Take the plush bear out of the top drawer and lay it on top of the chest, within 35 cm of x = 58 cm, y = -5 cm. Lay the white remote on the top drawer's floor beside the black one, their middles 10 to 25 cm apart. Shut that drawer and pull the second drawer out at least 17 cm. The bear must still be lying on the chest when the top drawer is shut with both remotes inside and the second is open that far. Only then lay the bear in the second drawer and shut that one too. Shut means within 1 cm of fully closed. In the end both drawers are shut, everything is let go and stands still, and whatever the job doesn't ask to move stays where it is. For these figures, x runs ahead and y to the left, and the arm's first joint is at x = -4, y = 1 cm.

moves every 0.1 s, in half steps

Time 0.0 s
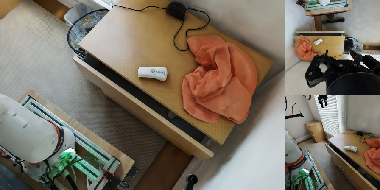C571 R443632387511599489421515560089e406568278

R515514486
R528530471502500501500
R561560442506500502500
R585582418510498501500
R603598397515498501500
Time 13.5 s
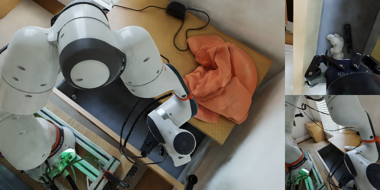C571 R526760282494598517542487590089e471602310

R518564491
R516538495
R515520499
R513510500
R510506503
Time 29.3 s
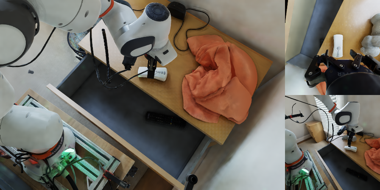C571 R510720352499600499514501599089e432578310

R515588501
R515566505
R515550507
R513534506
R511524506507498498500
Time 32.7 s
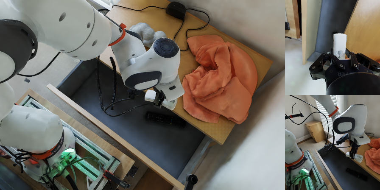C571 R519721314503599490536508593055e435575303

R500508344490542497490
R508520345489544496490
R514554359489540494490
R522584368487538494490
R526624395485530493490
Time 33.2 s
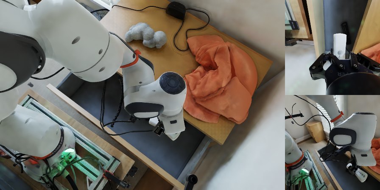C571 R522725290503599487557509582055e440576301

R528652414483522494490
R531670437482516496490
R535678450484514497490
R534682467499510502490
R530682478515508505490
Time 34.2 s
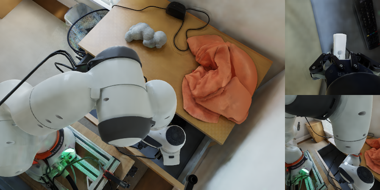C571 R526784274498600499569503573055e488617286

R517560518
R514542521
R512528514
R511514506
R512504502
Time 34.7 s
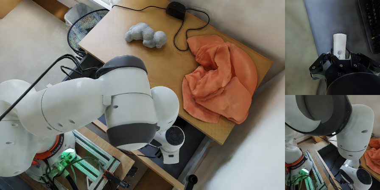C571 R527792276498600499568502573055e491625285

R510498501
R510498501
R508498501
R506498500
R504498499
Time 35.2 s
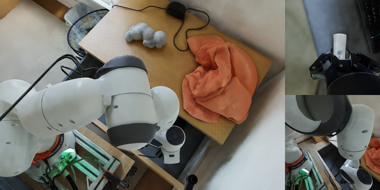C571 R528792277499600500568501574055e491625286

hold
hold
hold
hold
hold
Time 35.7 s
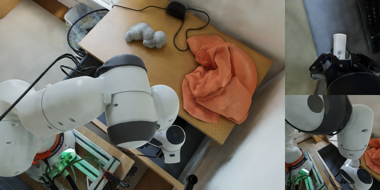C571 R528792276499600499567502574055e491625286

hold
hold
hold
hold
R499500502500500500527
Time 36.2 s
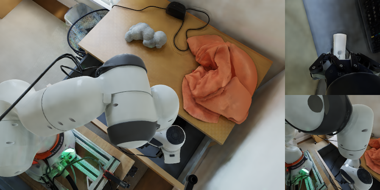C571 R528792276499600499568502574055e491625286

R499500502500500500527
R499500502500500500527
R500500500500500500519
R498500499500500500510
hold
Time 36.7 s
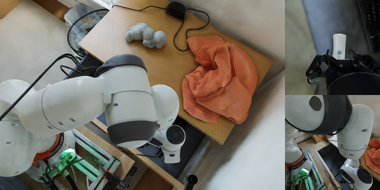C571 R528792277499600499568502573082e491625287

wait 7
R500482500
R500464500
R500420500
R499378502
R495342503
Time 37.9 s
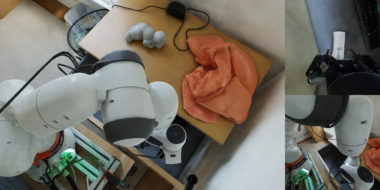C571 R530784275501600497568502573082e488619287

R485320506
R477312501508496502460
R468312494512492502460
R461324485515490501460
R457336476516486501460
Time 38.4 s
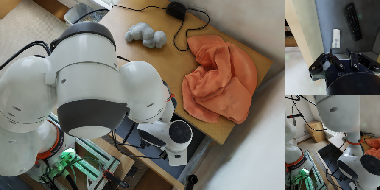C571 R531758273504600498567499574059e474597288

R459360476515484501460
R463380478515484501460
R468408488513486500460
R472432495511488499470
R479456501508490501479
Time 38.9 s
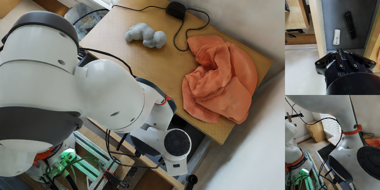C571 R527738268506600504563493577012e459582281

R484474505508492502489
R487484508507492504500
R491488508505492504500
R492488506505492504500
R494488506505494504500
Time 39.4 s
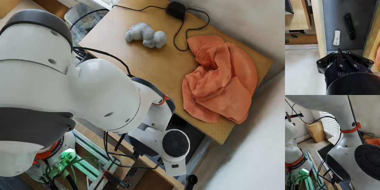C571 R526736268505600505562493578000e456580281

R496488505506494502500
R499490502
R500494500
hold
R501502504
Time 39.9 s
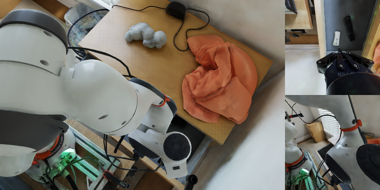C571 R525735268504600507560492580000e455579280

R500504506
R500504506
R501504503
R500502500
hold
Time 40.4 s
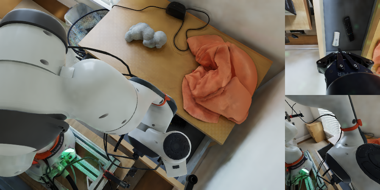C571 R525735269505600508560491580000e455579280

hold
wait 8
R499504496e503502503
R489508490499500502500e504502508
R473512481e504502514
R457516471499500504500e503502524
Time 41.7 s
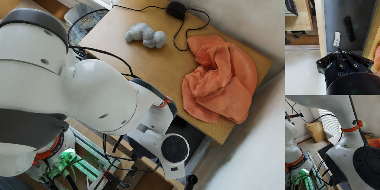C571 R523736267504600508560491579000e455579281

R442518464e500502532
R435518462e498502537
R429514460e495502541
R429508458501498498500e492500544
R433502459501498496500e488500544
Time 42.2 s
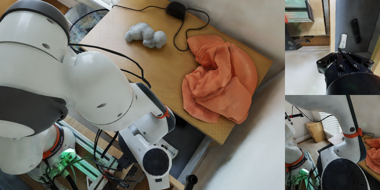C571 R512738259504600508561491579000e454580286

R440496464502498492500e486498544
R451492469501498490500e483498541
R460488474499498489500e481498538
R470488482499498489500e483498534
R481488487499498489500e484498529
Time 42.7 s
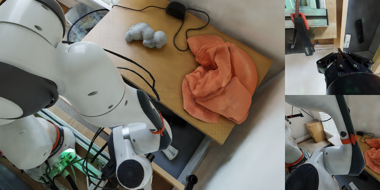C571 R501737251510599507561488579000e451579292

R489492494501498492500e489500522
R498494499e495500515
R503496503
R507498504
R507498504
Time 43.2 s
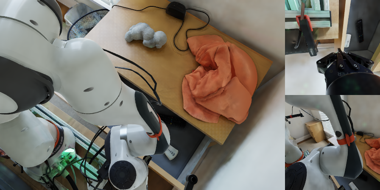C571 R499736250514599506560487579000e450578294

R507500504
R506500502
R506500502
R506500500
R507500498
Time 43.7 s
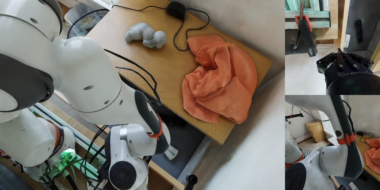C571 R499736251514599508559486579000e450579294

R505500497
hold
hold
R500512500
R500524500
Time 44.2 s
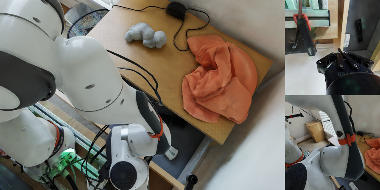C571 R500736251514599508560485579000e451580296

R500550500
R499572497
R496580492
R495582488494498504500
R495566488494498504500
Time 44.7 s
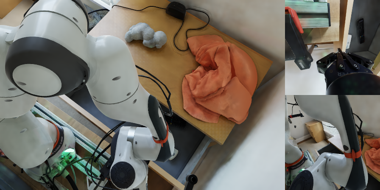C571 R500747252515598508560484579000e460588303

R497552491496498505500
R498532493
R499518496
R502508501
R506504508
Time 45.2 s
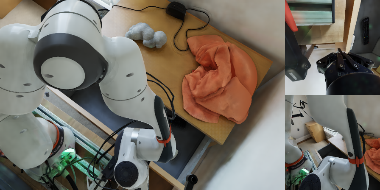C571 R500751251514599506559487580000e465594307

R509502518
R513502525
R521504538504502499500
R530502550509504499500
R549502577518504495500
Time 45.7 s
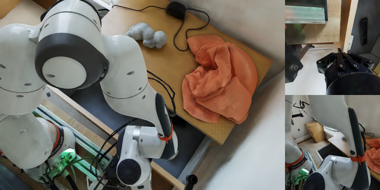C571 R503752254514599508558485580000e465595307

R571502605526504492500
R589502628535502488500
R599502642540502486500
R604500645544502481500
R601498642547502477500
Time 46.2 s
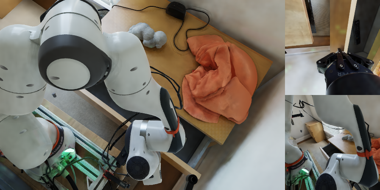C571 R516753271522594525556467576000e466595307

R597498637548502474500
R593500629550500470500
R590500624551500466500
R587500621551500466500
R573500599538500474500
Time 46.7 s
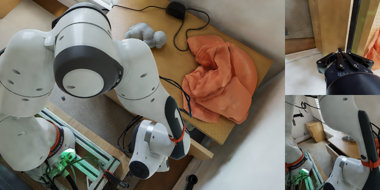C571 R531754292539577550546436562000e471600305

R558500582524498485500
R544498565513498494500
R536496556507500498500
R530496550506500500500
R527496547
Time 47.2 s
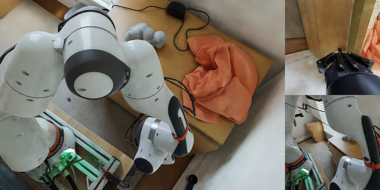C571 R538754300542571556542430558000e473603306

R522496541
R520496536
R515496530
R511496525503504505500
R508496521503504505500
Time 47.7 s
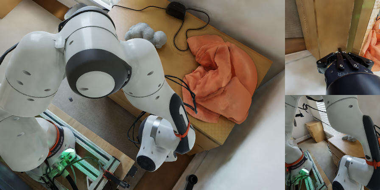C571 R540754303543570557540429558000e474603307

R508496520503504505500
R506496519501504504500
R505496516
R503496516
R501494511
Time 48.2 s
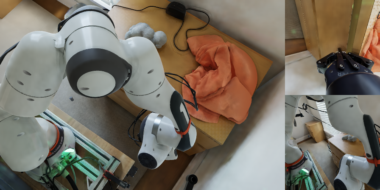C571 R541755304542572556543430557000e474604307

R501492511
R501492511
R501492511
R501492511
R502492494
R503492478
R507496439
R512502399
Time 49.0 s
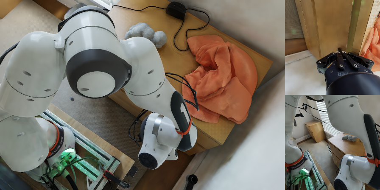C571 R542754303543572555543430557000e474603307

R525530378505498497540
R530564369507496498540
R535604387509496499540
R536632409507492498540
R529656438509490497540
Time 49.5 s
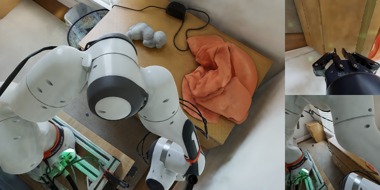C571 R552763284547567557543426552035e485617297

R522668459510490495540
R511674472512492489540
R505676478513492487540
R499666483513494485531
R499654485513494485522
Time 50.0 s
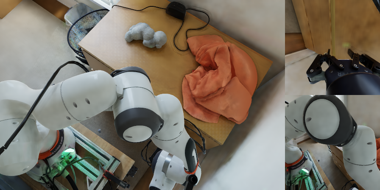C571 R556791284548561563539420546080e493644290

R500630487509494486514
R502612488506494489505
R502584488502494492500
R502562488500494494500
R497540484499496496500e497540470
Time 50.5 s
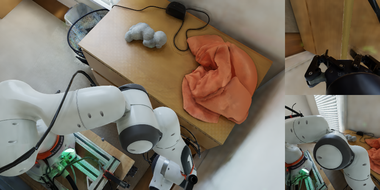C571 R558807286549556567536417544089e493662285

R492524479e499522472
R488516473
R483514469
R478516470494496498500
R477516474494496498500
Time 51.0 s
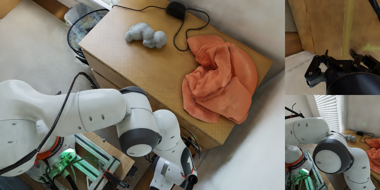C571 R559808285550555567535417543089e493664283

R478516478496496499500
R482510486
R489504494
hold
R502496507
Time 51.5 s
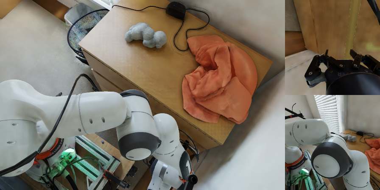C571 R556810282550556566534417545089e493665281

R502496507
R501496504
hold
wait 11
R503504505
R507510511
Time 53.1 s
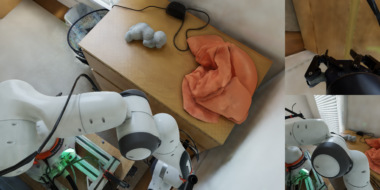C571 R556810283550556567534417544089e493665281

R515518519
R521528526
R525536527
R527542526e492538487
R525548519e491540482
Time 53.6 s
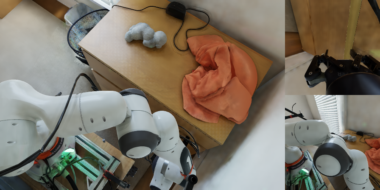C571 R558812288548555568532417545089e493667283

R527550513497504503500
R527548509
R526550504
R521548500
R518546497e488544467
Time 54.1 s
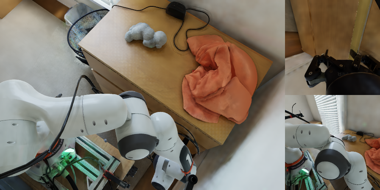C571 R560817291548556568532417546089e492672282

R516536495499506502500e492534468
R518526491499506502500
R510524482499506502500
R502524475497506501500
R491524463497506503500
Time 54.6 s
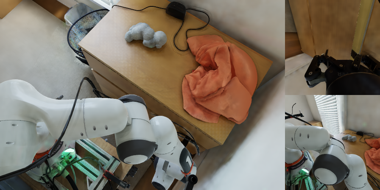C571 R560818292548554569532416544089e491673279

R481524450497504503500
R469524433495504503500e498508449
R460524422495506503500e498506442
R448524407487506506500
R441522397482508511500
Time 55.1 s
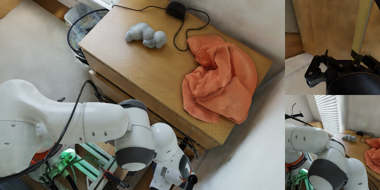C571 R556818286547554569532416544089e492672275

R434522386470508520500
R430520380462506526500
R425518375455506529500
R423518374450506532500e512444514
R423516374447506533500e510446520
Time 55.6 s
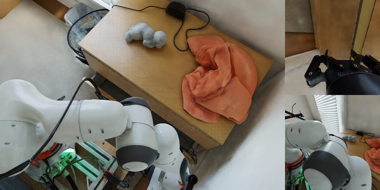C571 R546817272541569560540427556089e493664275

R423516376447506535500
R422514378448506536500
R421514380448508538500
R421512380448508538500
R421512382448506538500
